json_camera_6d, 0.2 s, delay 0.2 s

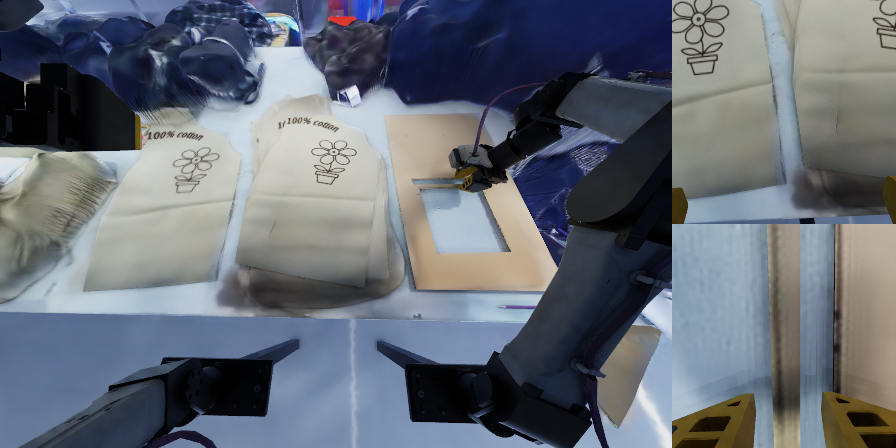R 343 -116 530, -36 36 86, -1 -93 38, 28. L -266 -92 202, 0 -4 100, 100 3 0, 93. Camera 452, -1 -46 -89
{"right": {"position": [0.343, -0.116, 0.530], "rotation": [-0.934, -0.125, -0.336, -0.012, -0.925, 0.379], "gripper": 0.028}, "left": {"position": [-0.266, -0.092, 0.202], "rotation": [0.026, -0.999, -0.037, 1.000, 0.026, 0.000], "gripper": 0.093}}

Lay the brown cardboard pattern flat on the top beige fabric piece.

{"right": {"position": [0.343, -0.110, 0.542], "rotation": [-0.935, -0.123, -0.333, -0.015, -0.924, 0.381], "gripper": 0.028}, "left": {"position": [-0.266, -0.092, 0.202], "rotation": [0.026, -0.999, -0.037, 1.000, 0.026, 0.000], "gripper": 0.093}}
